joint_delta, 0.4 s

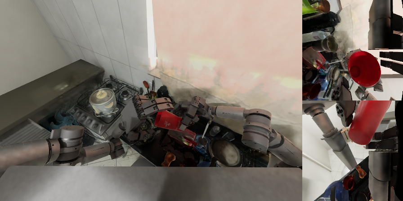R joints 128 -71 38 113 31 -64 -105, 285 -139 417, -77 50 -39, -43 4 90, 45, tips -104 -27 156, -139 -105 135, -102 -111 137, -51 -80 42, -34 -101 42. L joints -124 -113 10 8 135 -101 -9, 304 -28 445, 27 -80 -53, 70 -22 68, 126, tips -106 23 157, -174 158 137, -151 180 139, -46 83 41, -28 103 40. Torso joints 124. Base. Camera 36 1 897, 66 1 -75, 1 -100 -1

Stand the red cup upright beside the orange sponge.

R504500501502502496502489t500500500i500500500m500500499r500500500l500500499 L497476645499359501521498t500500500i500500500m500500500r500500500l500500500 T498 B500500500
